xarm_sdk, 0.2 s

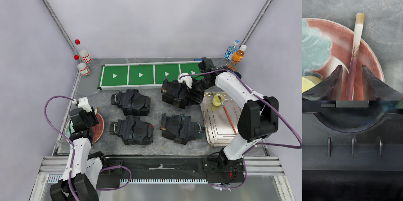R 340 -176 110, 13 49 -86, 96 -28 -1, 79. L 255 381 68, 78 21 -59, 25 -97 0, 22. Camera -104 34 853, 50 2 -87, -2 -100 -3
right.set_servo_cartesian([340.3, -176.1, 109.8, -179.3, -30.3, 73.1])
right.set_gripper_position(793)
left.set_servo_cartesian([255.4, 380.5, 67.8, -179.7, -54.0, 14.5])
left.set_gripper_position(221)

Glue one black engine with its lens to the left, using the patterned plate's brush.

right.set_servo_cartesian([341.4, -174.4, 104.3, -178.3, -30.5, 72.8])
right.set_gripper_position(379)
left.set_servo_cartesian([255.5, 380.6, 68.0, -179.7, -54.1, 14.5])
left.set_gripper_position(218)
